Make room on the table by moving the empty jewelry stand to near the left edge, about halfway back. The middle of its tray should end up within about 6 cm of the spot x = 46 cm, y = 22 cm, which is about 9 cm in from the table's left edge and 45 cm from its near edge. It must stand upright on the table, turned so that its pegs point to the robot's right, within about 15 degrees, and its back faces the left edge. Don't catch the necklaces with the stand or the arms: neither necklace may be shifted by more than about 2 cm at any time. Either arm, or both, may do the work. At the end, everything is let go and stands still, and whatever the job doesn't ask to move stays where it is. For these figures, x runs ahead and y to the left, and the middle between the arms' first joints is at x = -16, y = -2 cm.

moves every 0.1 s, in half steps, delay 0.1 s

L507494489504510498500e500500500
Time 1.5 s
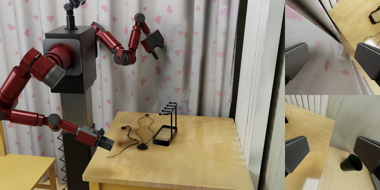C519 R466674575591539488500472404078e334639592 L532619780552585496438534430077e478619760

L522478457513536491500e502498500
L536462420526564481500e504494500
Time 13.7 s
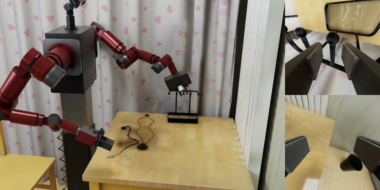C519 R466674575591539488500472404078e334639592 L567673741541587526409540511032e485612764

L496490496
L491480493
L491476493
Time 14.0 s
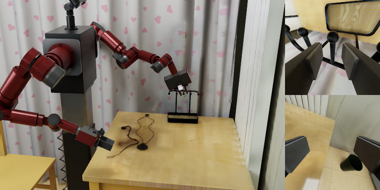C519 R466674575591539488500472404078e334639592 L567671741541587526409540511032e485612764

L491476495
L491474495
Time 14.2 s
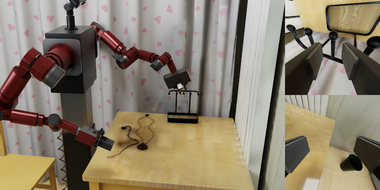C519 R466674575591539488500472404078e334639592 L566669740541587526409540511032e485613765

L491474495
L493476495
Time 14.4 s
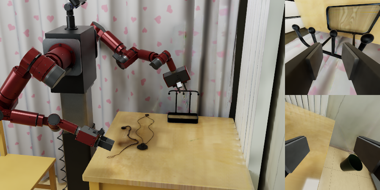C519 R466674575591539488500472404078e334639592 L565666740541587526409540511032e485613765

L496476496
L500472498
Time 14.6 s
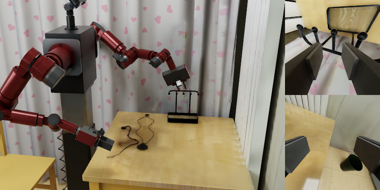C519 R466674575591539488500472404078e334639592 L564663739541587526409540511032e485612765

L500470498
L500472498
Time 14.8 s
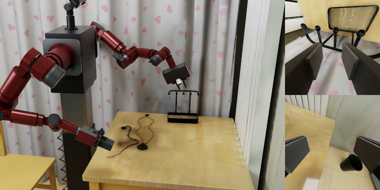C519 R466674575591539488500472404078e334639592 L564660739541587526409540511032e485611765

L500472498
L500472498
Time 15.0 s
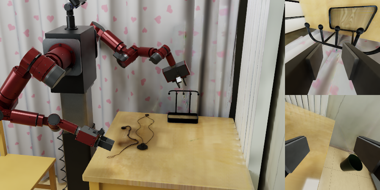C519 R466674575591539488500472404078e334639592 L564657739541587526409540511032e486610765

L500472498
L500476498
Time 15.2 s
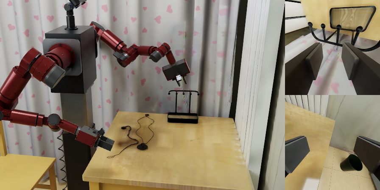C519 R466674575591539488500472404078e334639592 L563655739541587526409540511032e486609765

L500488498
hold
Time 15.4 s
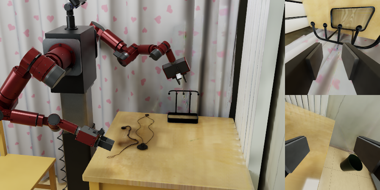C519 R466674575591539488500472404078e334639592 L563652739541587526409540511032e486608764

hold
hold
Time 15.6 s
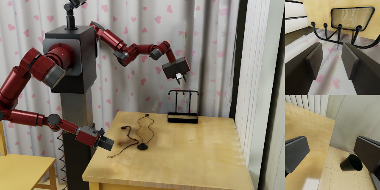C519 R466674575591539488500472404078e334639592 L563652739541587526409540511032e486607764

hold
hold
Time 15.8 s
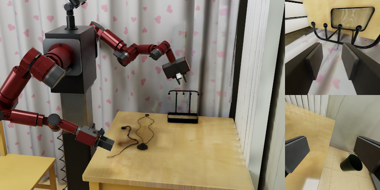C519 R466674575591539488500472404078e334639592 L563652739541587526409540511032e486607764

hold
hold
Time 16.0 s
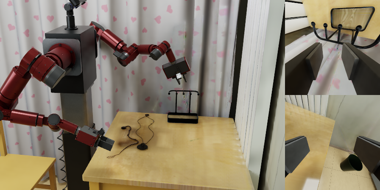C519 R466674575591539488500472404078e334639592 L563652739541587526409540511032e486607764

hold
hold
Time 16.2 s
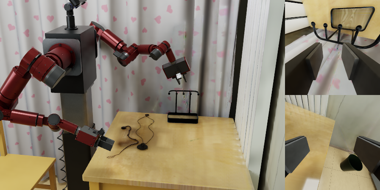C519 R466674575591539488500472404078e334639592 L563652739541587526409540511032e486607764

hold
hold
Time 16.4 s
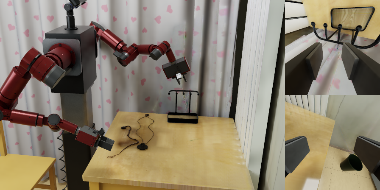C519 R466674575591539488500472404078e334639592 L563652739541587526409540511032e486607764

hold
hold
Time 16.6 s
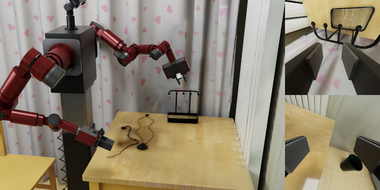C519 R466674575591539488500472404078e334639592 L563652739541587526409540511032e486607764

done
